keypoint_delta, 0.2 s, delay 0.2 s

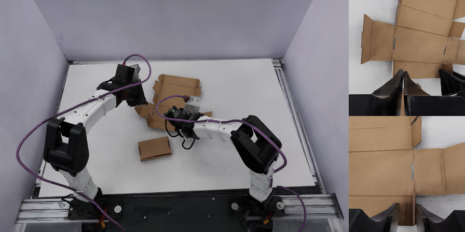R 38 926 515, 10 71 70, 97 9 -23, 23. L -136 836 583, 33 78 54, 93 -38 -2, 0. Camera 969, -1 85 52, 100 1 0

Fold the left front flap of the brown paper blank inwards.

R503503495524503496496496504 L500500500500500500500500500
